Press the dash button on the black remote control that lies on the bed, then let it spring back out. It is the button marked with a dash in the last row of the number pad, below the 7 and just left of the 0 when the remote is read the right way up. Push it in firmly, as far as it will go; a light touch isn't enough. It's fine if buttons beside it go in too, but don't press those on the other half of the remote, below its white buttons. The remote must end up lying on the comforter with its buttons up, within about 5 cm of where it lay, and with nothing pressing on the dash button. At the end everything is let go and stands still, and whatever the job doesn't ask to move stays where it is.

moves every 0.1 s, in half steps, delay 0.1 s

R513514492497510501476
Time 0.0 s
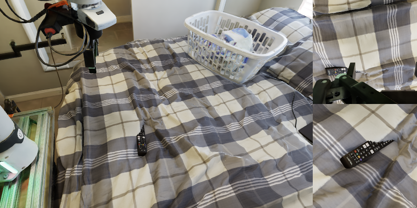C545 R450595387491599510488489599088e355494327

R525528481493522502476
R544546468491534503479
R560562459487540502490
R554558463487534502500
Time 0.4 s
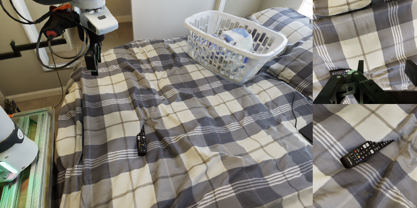C545 R453599384490599509501491600064e358493329

R557562462487536502500
R561562463485540501500
R555550468487534502500
R557554466487536502500
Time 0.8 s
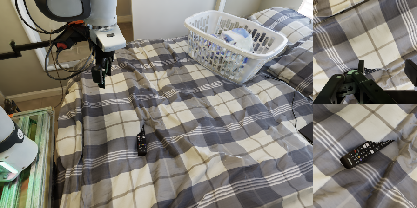C545 R460608378489599505519497598064e367491334

R563556468485538501500
R557550473487534502500
R560556471487536502500
R563560468486538504500
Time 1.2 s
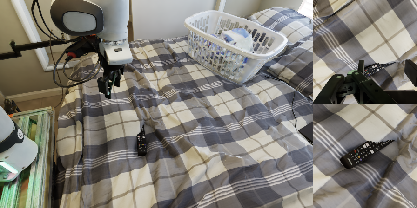C545 R466616373488599502536503593064e377490338

R556552472487534502500
R558558471487536502500
R563564470487538502500
R554556476487532502500
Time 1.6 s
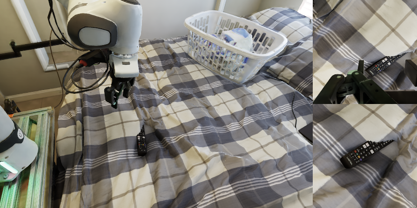C545 R473624368486599498552509585064e389491340

R557562474487534502500
R559568473487538502500
R554558476489534503500
R555564474489536503500
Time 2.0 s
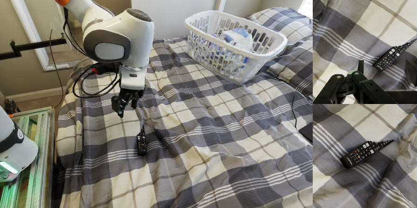C545 R478633364484599495565514574064e401493342

R558570471489540503500
R551562473489534501500
R552570471489536503500
R552576469487538502500
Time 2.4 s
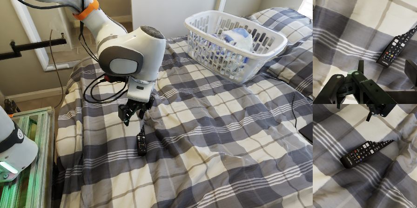C545 R484642361481598494577519561064e413497342

R549566474489534503500
R548574476487536502500
R545576479487536502500
R540572482487532500500
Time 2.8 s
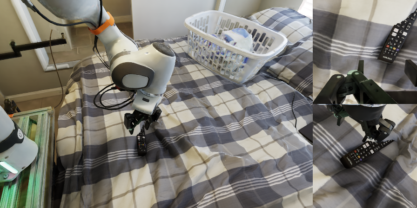C545 R488652357477597492586524545064e424503343

R534566486487532500500
R529556489487530500500
R526546492489528501500
R523538493490524499500
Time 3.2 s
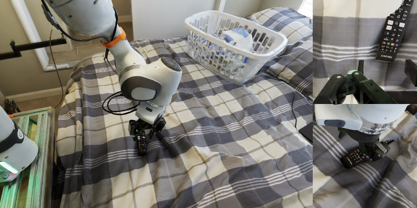C545 R491661355474596491591527530064e432508344

R521526494492518499500
R516522495494516500500
R516518497494516500500
R511518497494516500500
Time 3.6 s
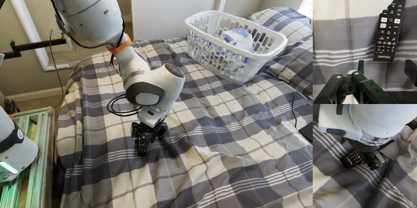C545 R492665355473596491593528522064e435511345

R511518499494516500500
R508516501494514500500
R508516501496512501500
R508510501496510499500
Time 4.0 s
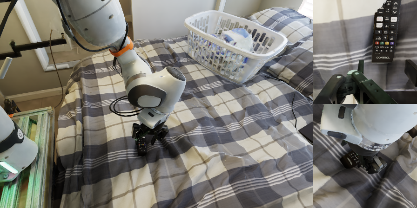C545 R493667355472595490594529516064e437513346

R509506499498506499500
R508502501
R508500501
R506500500
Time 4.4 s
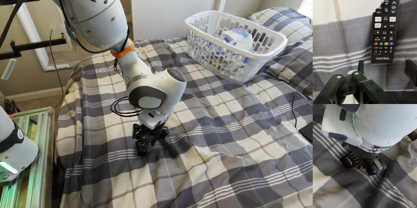C545 R493668354472595490594529515064e438514346

R506500500
R504500501
hold
hold
hold
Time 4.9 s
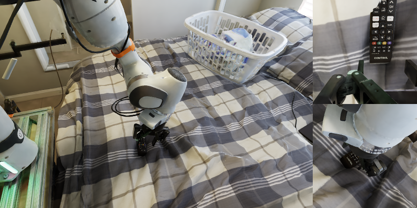C545 R494668355472595490595529513064e438514346

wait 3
R495516496
R491530495501500498500
R491530495
R489534494
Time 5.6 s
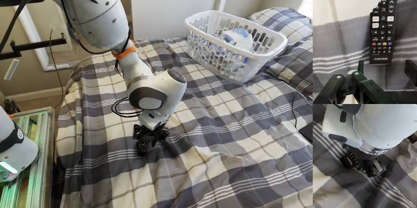C545 R493671354472595490595529513064e439515347

R489532496
R489528496
R489524496
R491516497
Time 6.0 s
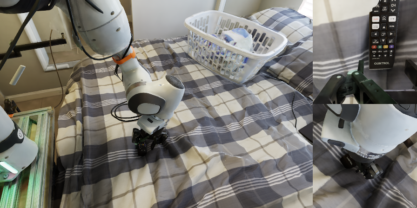C545 R492675354472595490595529513064e441518347

R492514499
R492514499
R492514499
R492514499
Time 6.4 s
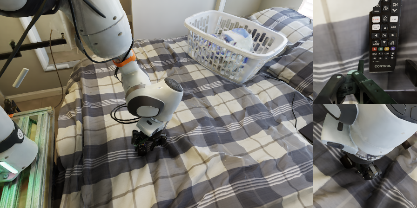C545 R491677353472595490595529513064e442519347

R492512497
R492508497501500496466
R494504498501500496466
R494502500501500496469
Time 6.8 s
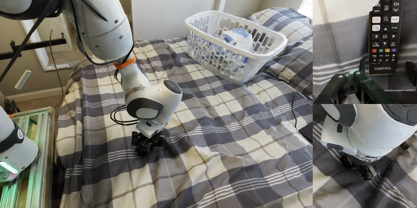C545 R491679353473596490595529513051e443520347

R494500500501500498479
R494498500501500498488
R494498500501500498488
R494498500501500498488
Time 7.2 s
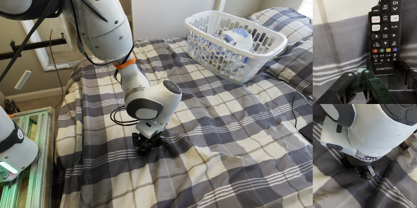C545 R491679353473596490595528513042e443520347

R494498500
R494496500
R494496500
R494496500
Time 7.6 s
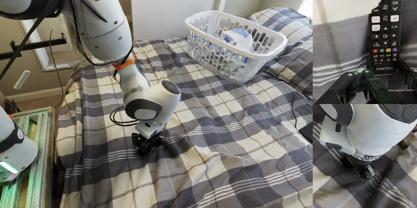C545 R491679353474596490595527513042e443520347

R494496500
R496496501
hold
hold
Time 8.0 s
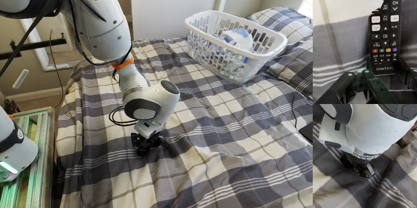C545 R490679353474596490595527513042e442519347

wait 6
R504496495500504500490
R504494489500510500490
R504494480500518500490
R504494474500522500490
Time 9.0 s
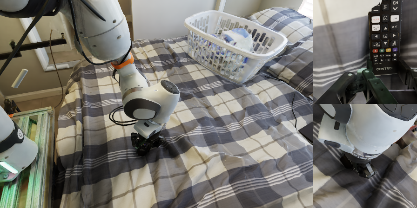C545 R491679353474596491596527509042e442519347

R505496472501522503490
R503496478501516503490
R502498482501514503490
R501500484501516503490
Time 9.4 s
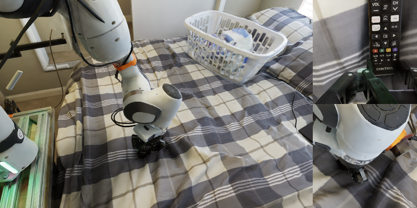C545 R491678349473596494596527500042e442519345

R501502484501516503490
R501502484501514503490
R501504485499512502490
R499504489499508502518
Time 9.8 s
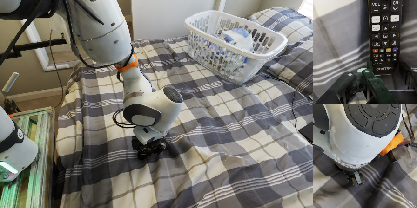C545 R492678347473596496596526493042e443519344

R500504494501504503518
R499504496501502503518
R499504496501502503509
R499504496
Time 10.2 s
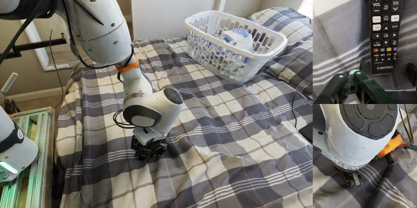C545 R492678347473596496596526492060e443519344

R499504497
R500504500
R501504503
R503504503
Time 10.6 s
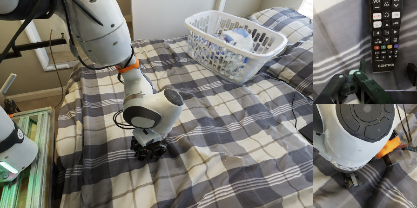C545 R491678346472596496596527491060e443519344

R503504505
R503504505
R503504503
R504504501
R503504499
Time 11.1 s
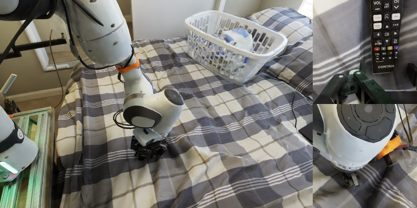C545 R492678347472596497596527491060e443519343

R503504499
hold
hold
hold
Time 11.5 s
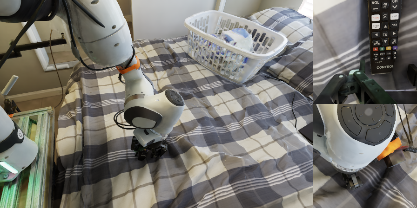C545 R492679346472596497596528491060e443519343

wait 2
R503484503502492501500
R507470504504486501500
R508458509506470500500
R510448509511458499500
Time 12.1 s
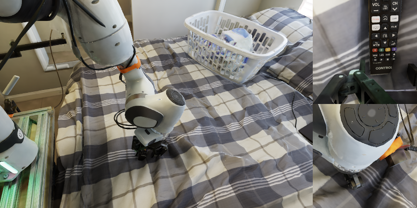C545 R493678348472596497596528496060e443519343

R504446512511450499500
R503448511511444499500
R500456513511442499460
R497462516511442499460
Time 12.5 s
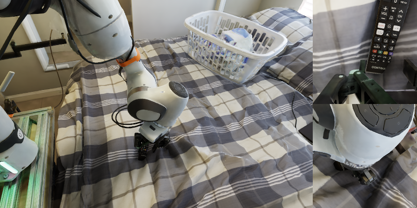C545 R495672351473596497594527522057e441516343

R494468517511442499460
R492470518511442499460
R491474520511440499463
R489476520511440499474
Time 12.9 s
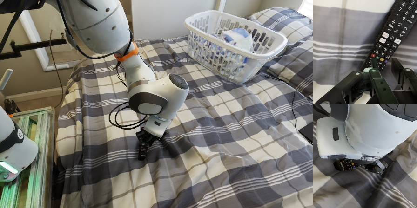C545 R495669356473596497584525549017e439515342

R489480522511440499484
R489482522511442499494
R489486522511442499500
R489488520509442499500
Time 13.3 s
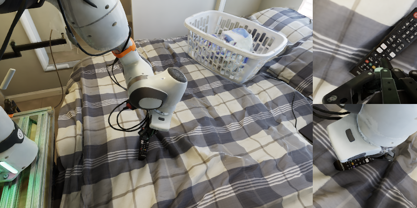C545 R495668361474597497566520572001e439514342

R491490520509440499500
R491492520509440497500
R492494523511440497500
R494498523511442497500
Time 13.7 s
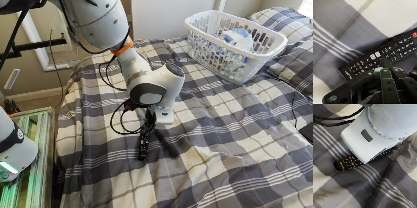C545 R494668366475597497543515589001e439514342

R496502520511444497500
R497504516509450497500
R498508514508456496500
R500510513506462496500
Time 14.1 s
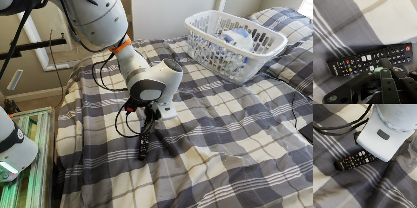C545 R493667370475597497520509598001e439514342

R502512513506466496500
R504512512506472496500
R508512509504480495500
R508510507502484494500
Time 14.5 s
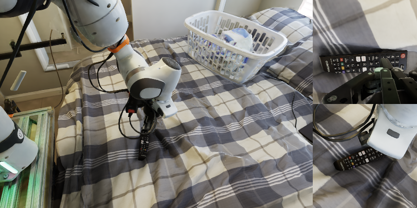C545 R492668373475597496507506600001e439515342

R509510503500490494500
R510508501500492494500
R509508499500494494500
R509508499500494494500
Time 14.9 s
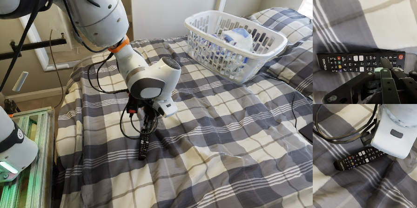C545 R492668373475597496505505600001e440515342

R509508499499496496500
R509508499499496496500
R507508498
R504506499
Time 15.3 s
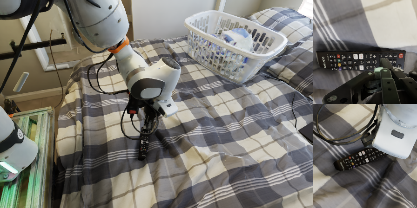C545 R493669373476597496503505600001e440515342

hold
hold
hold
hold
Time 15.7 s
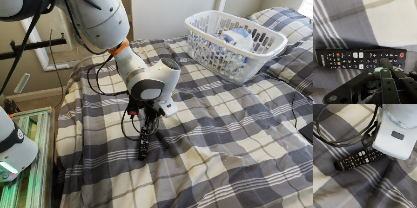C545 R494669373477597496502505600001e441516342

R496508499
R492520499
R490530499
R490538499
R492530497
R495526496
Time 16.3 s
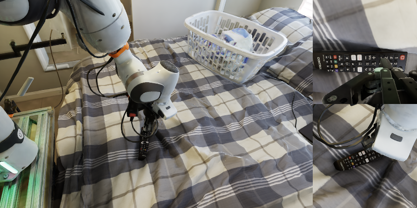C545 R492673374477597497502504600001e442518342

R499520496
R501514496
R503510497
R503506497
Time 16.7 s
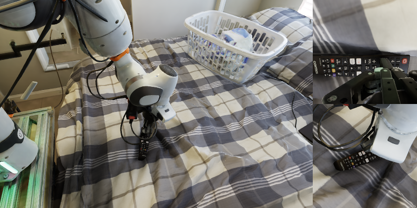C545 R492676374476597497502504600001e443519342

R504504495
R502502494
R502502494
hold
hold
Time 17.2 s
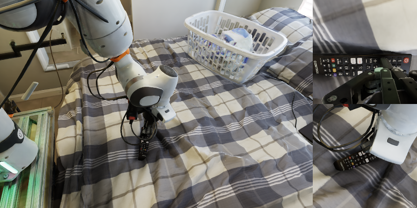C545 R492676373477597496503505600001e444520342

R500504500
R500506500
R500510500
R500514500
